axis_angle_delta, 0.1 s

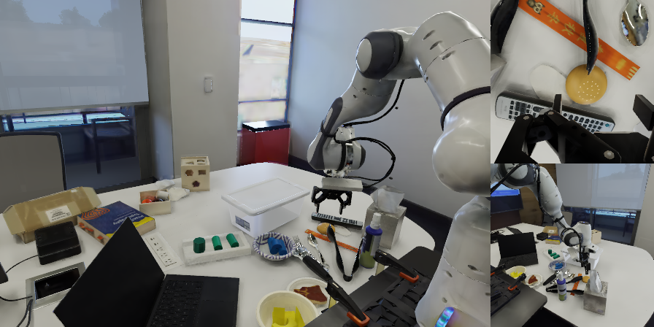R 529 -326 88, 2 -1 -100, 69 72 1, 83. Camera -87 588 664, 73 -59 -34, -61 -79 3

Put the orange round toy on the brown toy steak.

position: 0.9 -1.0 -1.8; rotation: 0.14 0.29 -0.95 4.6; gripper: 8.3
